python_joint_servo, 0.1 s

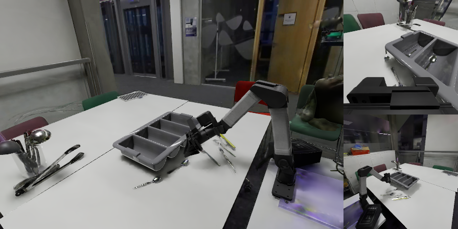R joints 2 104 49 18 -33 -27, 429 94 74, 65 58 -50, 70 -71 7, 20. Camera 14 753 646, 55 -73 -41, -81 -58 -5
arm.servo_j([0.041, 1.817, 0.858, 0.319, -0.584, -0.475])
arm.gripper.move(0.020)

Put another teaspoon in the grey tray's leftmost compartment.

arm.servo_j([0.034, 1.834, 0.820, 0.381, -0.616, -0.505])
